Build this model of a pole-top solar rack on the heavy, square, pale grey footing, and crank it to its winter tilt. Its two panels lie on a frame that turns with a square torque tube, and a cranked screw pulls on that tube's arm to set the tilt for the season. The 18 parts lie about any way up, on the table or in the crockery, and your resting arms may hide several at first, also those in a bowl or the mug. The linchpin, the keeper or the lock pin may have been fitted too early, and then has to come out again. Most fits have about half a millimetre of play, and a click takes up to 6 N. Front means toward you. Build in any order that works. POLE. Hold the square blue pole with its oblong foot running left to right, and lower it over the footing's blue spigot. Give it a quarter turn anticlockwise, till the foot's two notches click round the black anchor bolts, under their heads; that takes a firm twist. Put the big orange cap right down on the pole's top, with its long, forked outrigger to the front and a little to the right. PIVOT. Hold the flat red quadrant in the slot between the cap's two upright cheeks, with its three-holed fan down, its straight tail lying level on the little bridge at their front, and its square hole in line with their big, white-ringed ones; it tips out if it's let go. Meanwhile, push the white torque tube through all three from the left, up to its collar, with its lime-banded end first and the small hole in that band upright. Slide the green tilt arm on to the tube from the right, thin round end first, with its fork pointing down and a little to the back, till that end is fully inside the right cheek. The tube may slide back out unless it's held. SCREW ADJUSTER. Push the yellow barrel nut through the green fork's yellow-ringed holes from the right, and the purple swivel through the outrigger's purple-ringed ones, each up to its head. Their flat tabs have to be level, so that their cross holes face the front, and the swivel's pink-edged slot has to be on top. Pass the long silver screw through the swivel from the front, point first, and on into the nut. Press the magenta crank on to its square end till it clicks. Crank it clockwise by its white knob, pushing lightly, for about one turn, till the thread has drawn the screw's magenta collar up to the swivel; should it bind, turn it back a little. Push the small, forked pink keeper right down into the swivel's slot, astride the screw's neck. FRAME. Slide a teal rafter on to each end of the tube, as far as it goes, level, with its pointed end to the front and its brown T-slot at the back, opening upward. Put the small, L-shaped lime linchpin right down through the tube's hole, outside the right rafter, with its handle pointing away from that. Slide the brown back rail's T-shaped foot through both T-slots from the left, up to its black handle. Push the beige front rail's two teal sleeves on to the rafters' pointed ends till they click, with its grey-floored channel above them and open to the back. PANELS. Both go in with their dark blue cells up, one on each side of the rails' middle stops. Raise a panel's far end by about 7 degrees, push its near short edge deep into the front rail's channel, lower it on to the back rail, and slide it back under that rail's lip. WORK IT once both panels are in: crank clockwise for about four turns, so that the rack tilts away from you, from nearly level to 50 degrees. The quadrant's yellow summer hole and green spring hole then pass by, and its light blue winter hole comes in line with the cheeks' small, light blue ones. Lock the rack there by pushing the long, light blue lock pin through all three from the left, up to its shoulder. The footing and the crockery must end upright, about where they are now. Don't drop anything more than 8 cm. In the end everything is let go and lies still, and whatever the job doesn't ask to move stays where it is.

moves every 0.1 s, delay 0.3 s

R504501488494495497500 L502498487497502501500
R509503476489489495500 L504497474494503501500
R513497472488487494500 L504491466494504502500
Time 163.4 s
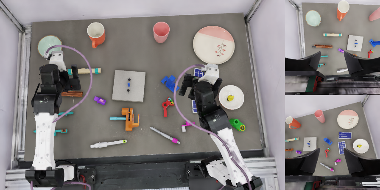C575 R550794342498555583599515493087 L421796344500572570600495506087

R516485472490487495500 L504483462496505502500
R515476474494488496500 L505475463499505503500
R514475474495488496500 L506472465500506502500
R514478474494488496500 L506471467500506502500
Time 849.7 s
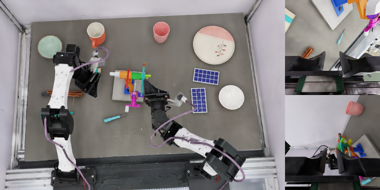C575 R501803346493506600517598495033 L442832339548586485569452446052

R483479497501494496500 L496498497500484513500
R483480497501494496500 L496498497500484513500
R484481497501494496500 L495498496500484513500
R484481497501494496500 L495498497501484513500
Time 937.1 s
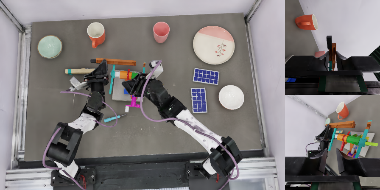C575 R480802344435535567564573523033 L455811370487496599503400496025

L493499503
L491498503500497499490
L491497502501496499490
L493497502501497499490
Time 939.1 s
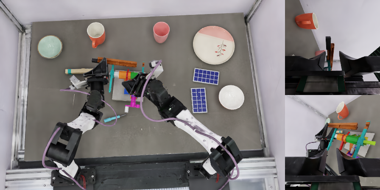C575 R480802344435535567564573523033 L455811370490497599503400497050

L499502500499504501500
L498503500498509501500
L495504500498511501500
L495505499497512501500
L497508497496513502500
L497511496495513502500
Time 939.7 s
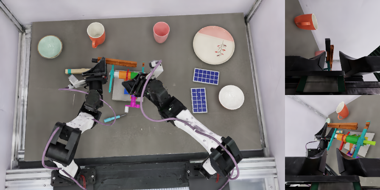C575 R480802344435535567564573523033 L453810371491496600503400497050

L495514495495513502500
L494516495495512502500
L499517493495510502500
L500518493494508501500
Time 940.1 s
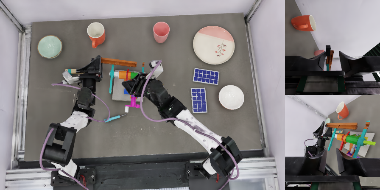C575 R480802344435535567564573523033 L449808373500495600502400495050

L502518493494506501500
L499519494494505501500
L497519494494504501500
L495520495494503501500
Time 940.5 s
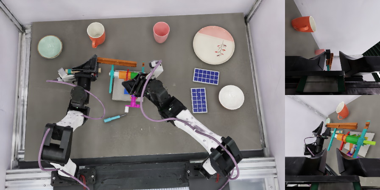C575 R480802344435535567564573523033 L446809373505495600503400495050

L496520495494503501500
L499520494494503501500
L501520494494503501500
L503520494494503501500
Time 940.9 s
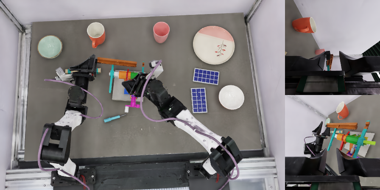C575 R480802344435535567564573523033 L444809373506496600503400495050

L504520494494503501500
L503520494494502501500
L504520494494502501500
L503518495495502501500
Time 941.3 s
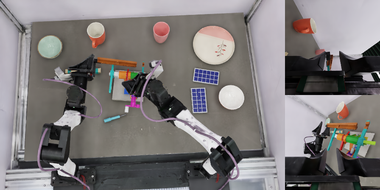C575 R480802344435535567564573523033 L443809373507496600503400495050

L503513497496502501500
L502508498
L501506499
L500504500
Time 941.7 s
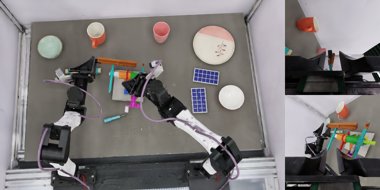C575 R480802344435535567564573523033 L443812372508499600503400498050

L500502500
hold
hold
hold
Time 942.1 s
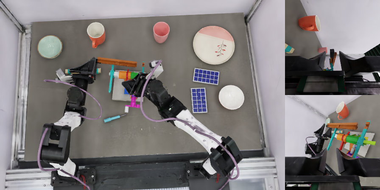C575 R480802344435535567564573523033 L444813372509501600503400500050

L498501501
L496500502
L497501502500499500460
L497500502500499500460
L499501502500500500461
L499500501500500500486
L499499502501500500487
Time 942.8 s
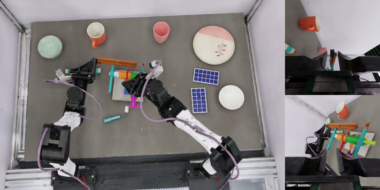C575 R480802344435535567564573523033 L443814372509501600503400501015

L499498502501500500487
L499498501
L499498501
L499498501
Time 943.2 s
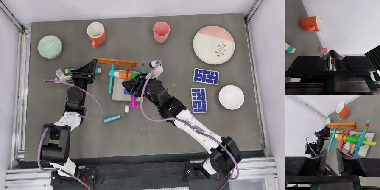C575 R480802344435535567564573523033 L443814372509502600503400501014

L500497501
L500497501
L500497501
L500497501
L500497501
L500497501
L500497501
L500497501
L500498501
L500498501
L500498501
L503499500500498499490
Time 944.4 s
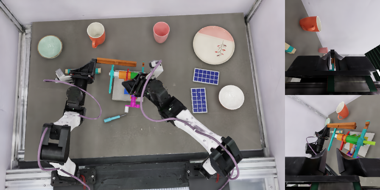C575 R480802344435535567564573523033 L443814372509501600503400501014

L506500500499497499490
L510500499499496498490
L510500499498496498490
L509500499498497498490
L509500498
L511500498
L514500498498500499490
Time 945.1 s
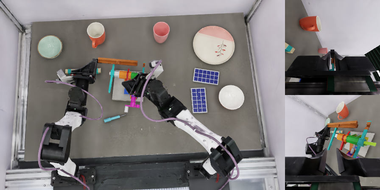C575 R480802344435535567564573523033 L444814372507501600503400501014

L514500497
L512501498
L511501498
L511501498
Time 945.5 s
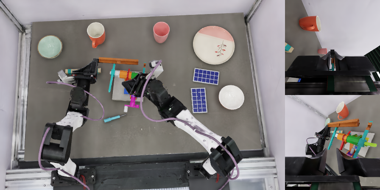C575 R480802344435535567564573523033 L445814372504501600502400501014

L511501498
L511501498
L511501498
L510501497499503500490
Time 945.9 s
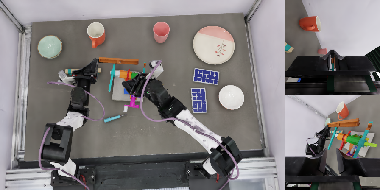C575 R480802344435535567564573523033 L445814372504501600502400501015

L510500497499504500490
L509500497499504501490
L509500497499504501490
L508500497500504501490
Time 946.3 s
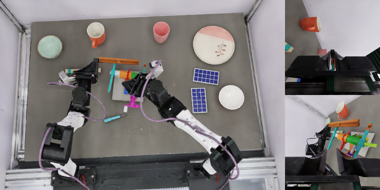C575 R480802344435535567564573523033 L445814372502502600501400502014

L508500497500504501490
L508500497500504500490
L508500497500504500490
L508500497501504500490
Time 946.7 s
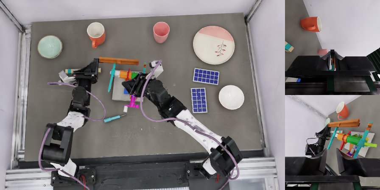C575 R480802344435535567564573523033 L445814372502503600501400503014

L507500497500504500490
L507500497500504500490
L507500497500504500490
L507500497500504500490
L507500497500504500490
L507500497500504500490
L507500497500504500490
L507500497500504500490
L507500497500504500490
L505500498500505500490
L503500498500506501490
L501500498500507501490
L500500498500508501490
L498501499500507501490
L486501502500502500490
L483501502
L484501503
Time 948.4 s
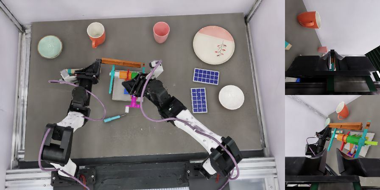C575 R480802344435535567564573523033 L449814371510503599502400502015

L487501502500497500490
L490501502500496499490
L490501502500496499490
L490501502500495499490
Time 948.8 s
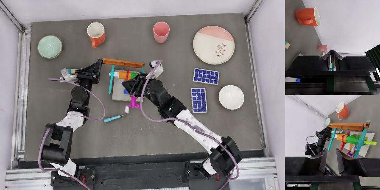C575 R480802344435535567564573523033 L450814371513503599502400502015

L488501503500495499490
L487501503500495499490
L487501503500495499490
L487501503500495499490
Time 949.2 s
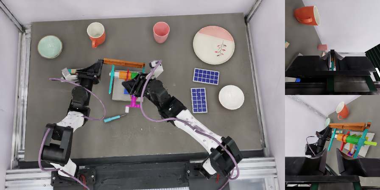C575 R480802344435535567564573523033 L450814371513503599502400502015

L487501503500495499490
L487501503500495499490
L488501502500495499490
L488501502500495499490
L488501502500496499490
L488501502500496500490
L489501502500496499490
L491501501500496499490
L492501501500497500490
L493501501500497500490
L494500501
L495500501
L496499501
L496499501
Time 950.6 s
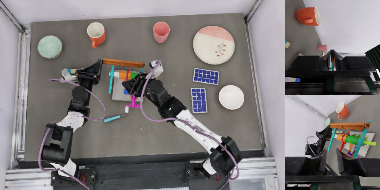C575 R480802344435535567564573523033 L450814371512503599502400503015

L497499501
L498499501
hold
hold
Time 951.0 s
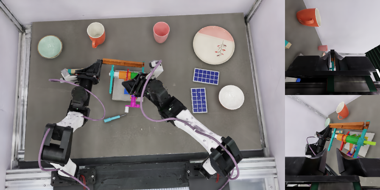C575 R480802344435535567564573523033 L449814371511503599502400503015

hold
L500499500501498500490
L498499500501497500490
L499499499501497500490
L502499498
L504499498
L505499498
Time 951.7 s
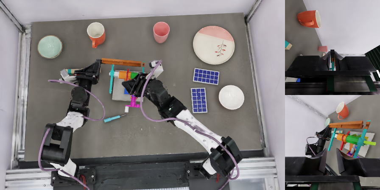C575 R480802344435535567564573523033 L448814371509503600502400502015

L504499499
L504499499
L503499499
L504499499
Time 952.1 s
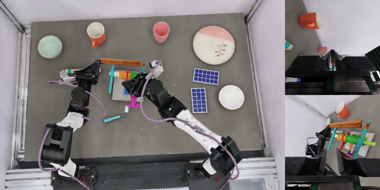C575 R480802344435535567564573523033 L447814371508502600502400502015

L503499499
L503499499
L503499499
L502499500
L502499500
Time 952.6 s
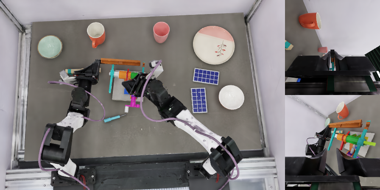C575 R480802344435535567564573523033 L447814371507502600502400502015

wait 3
L502499500
L504499500500502500490
L502499501
L501499502
L501499502
L501499502
L501499502
L501499502
L501499502
L502499502
L503499502
L503499502
